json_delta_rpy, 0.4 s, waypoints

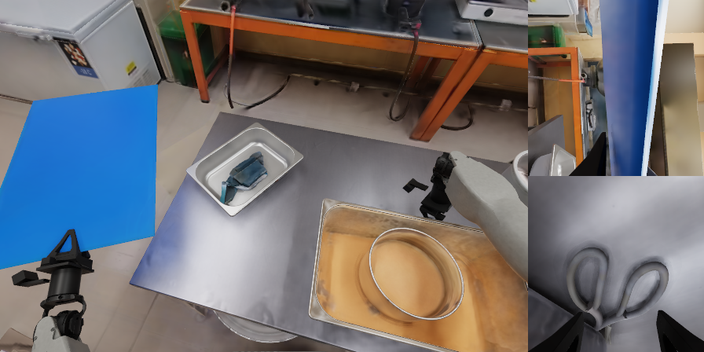R 536 -485 59, -24 -17 -96, 66 -75 -4, 55. L 415 539 221, 97 21 10, -10 -2 99, 8. Base. Head 0 55. Camera 161 59 832, 57 0 -82, 0 -100 -1

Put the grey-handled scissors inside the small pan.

{"right": {"position": {"x": -15.3, "y": -12.9, "z": -30.8}, "rotation": {"roll": -1.0, "pitch": 0.5, "yaw": 0.0}, "grip": 0.62}, "left": {"position": {"x": 0.0, "y": 0.1, "z": -0.1}, "rotation": {"roll": 0.0, "pitch": 0.1, "yaw": 0.0}, "grip": 0.00}, "head": {"pan": 0.0, "tilt": 0.1}}
